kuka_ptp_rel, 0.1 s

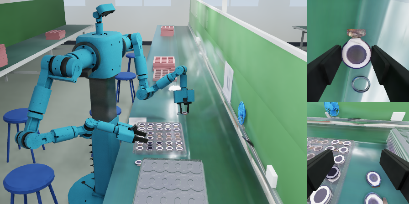R joints 88 -57 30 114 -51 -38 -108, 367 -236 130, 84 43 -34, 46 -89 0, 68. L joints -104 -102 90 -114 2 122 60, 428 384 56, 11 -17 -98, -88 -47 -2, 42. Camera 938 -1680 900, -32 88 -34, 94 34 0

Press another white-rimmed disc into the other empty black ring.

R: GRIP(67.6)
L: PTP_REL {A1 -0.29, A2 0.17, A3 -4.23, A4 -0.15, A5 0.55, A6 0.69, A7 3.48}
L: GRIP(38.4)
